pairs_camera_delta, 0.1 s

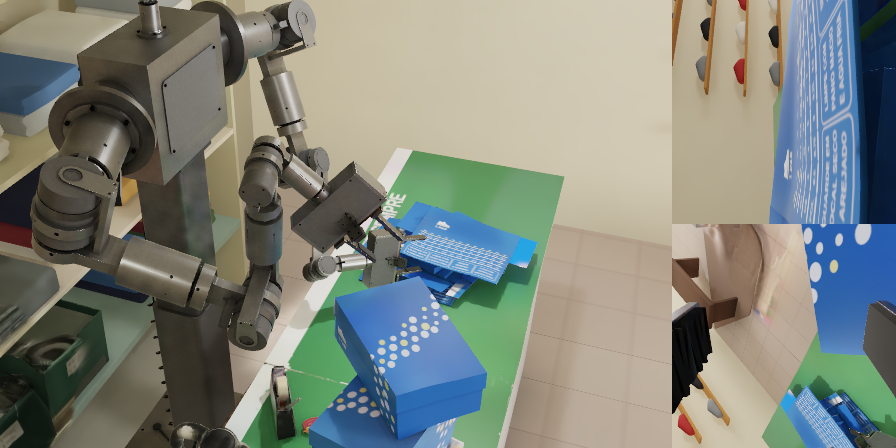R 90 40 1522, 69 56 46, -72 61 34, 60. L 240 85 2330, 89 -10 44, -10 91 41, 96. Camera 1518, 0 -83 -56

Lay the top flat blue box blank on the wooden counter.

L: position x=+15 y=+3 z=+10 grip=-1
